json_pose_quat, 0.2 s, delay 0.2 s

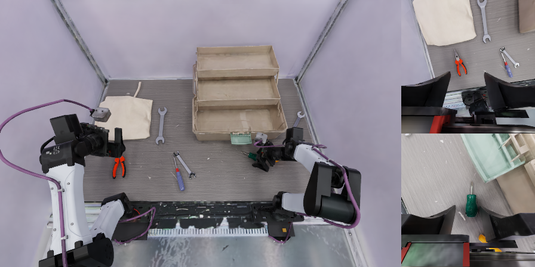R 229 -250 34, 30 70 -65, 91 -42 -3, 66. L 210 334 216, 65 -11 -75, -17 -99 0, 90. Camera -112 -5 864, 49 1 -87, 0 -100 -1
{"right": {"position": [0.229, -0.250, 0.034], "rotation": [0.238, -0.769, -0.484, -0.344], "gripper": 0.066}, "left": {"position": [0.210, 0.334, 0.216], "rotation": [0.031, 0.932, -0.079, 0.352], "gripper": 0.090}}

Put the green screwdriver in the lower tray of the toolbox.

{"right": {"position": [0.239, -0.243, 0.015], "rotation": [0.236, -0.770, -0.477, -0.353], "gripper": 0.064}}
